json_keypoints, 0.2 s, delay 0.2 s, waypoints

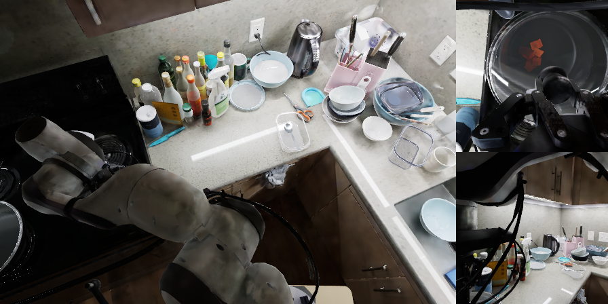R 428 529 395, -1 0 -100, -57 82 0, 34. Camera 127 100 1211, 46 0 -89, 0 -100 0
{"arm": {"points": [429.4, 528.9, 514.5, 443.9, 506.3, 394.5, 413.0, 550.7, 394.6]}}

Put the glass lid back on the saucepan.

{"arm": {"points": [429.3, 528.5, 456.5, 434.2, 520.3, 336.5, 422.7, 536.7, 336.6]}}
